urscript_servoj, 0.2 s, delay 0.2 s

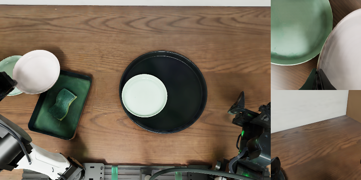R joints -23 10 13 -11 -3 4, 226 -338 224, 93 -34 -16, -35 -93 -5, 96. L joints 50 106 74 -41 29 8, 318 504 109, 53 -11 -84, 49 -77 41, 3. Camera 25 31 899, 32 1 -95, 2 -100 -1
servoj([-0.4054, 0.1766, 0.2217, -0.1919, -0.0473, 0.0689]) # right
rq_move(0) # right
servoj([0.8663, 1.8443, 1.2888, -0.7078, 0.5073, 0.1326]) # left
rq_move(248) # left

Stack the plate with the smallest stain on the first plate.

servoj([0.9889, 2.0679, 1.4905, -0.6182, 0.4403, 0.0258]) # left
rq_move(255) # left
